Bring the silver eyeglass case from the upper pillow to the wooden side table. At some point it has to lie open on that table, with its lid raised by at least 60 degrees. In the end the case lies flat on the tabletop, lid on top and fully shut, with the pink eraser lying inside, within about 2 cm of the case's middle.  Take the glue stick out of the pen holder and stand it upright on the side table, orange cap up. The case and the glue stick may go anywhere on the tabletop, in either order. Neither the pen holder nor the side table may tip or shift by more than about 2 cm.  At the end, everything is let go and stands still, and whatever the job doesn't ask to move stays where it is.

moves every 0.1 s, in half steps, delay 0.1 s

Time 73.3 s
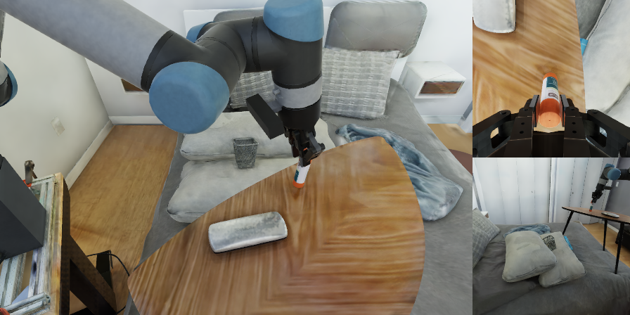C541 R536595356521597514464495593024

R498518504
R498516504
R498516504
R498516504
R500518504
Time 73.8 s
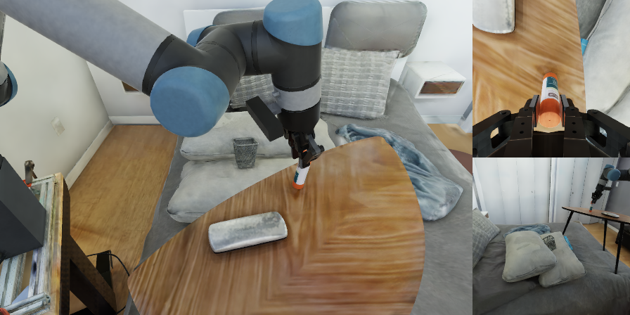C541 R536596356521597514464495593024

R500518504
R500518504
R498516504
R498514504
R498512504
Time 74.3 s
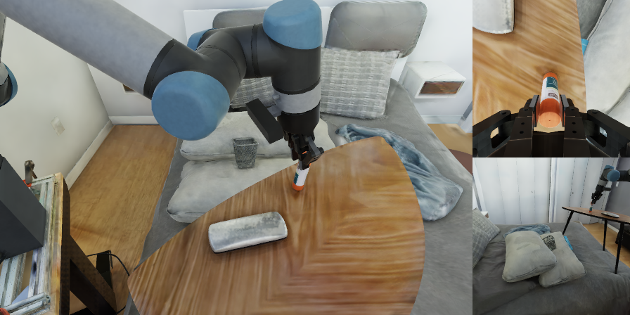C541 R536597356521597514464495593024

R498510504
R500510504
R500508502
R500506502
hold
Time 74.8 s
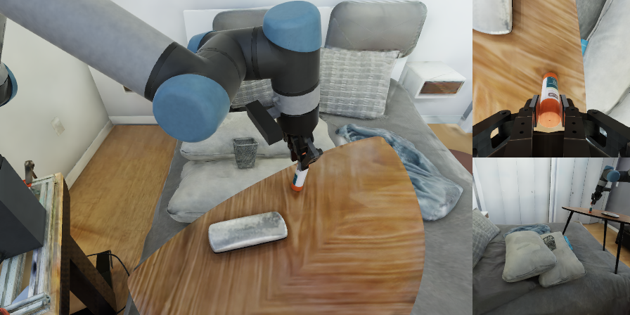C541 R536599356521597514464495593024

hold
hold
R500500500500500498526
R500500500500500498526
R500500500500500500526
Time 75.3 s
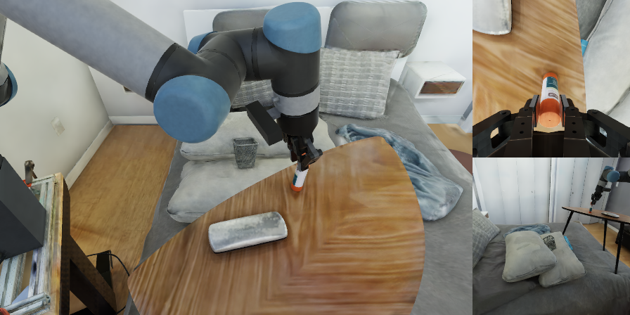C541 R536599356521597513464495593024

R498500500500500500526
R498500500500500500525
R498498500500500500510
hold
hold
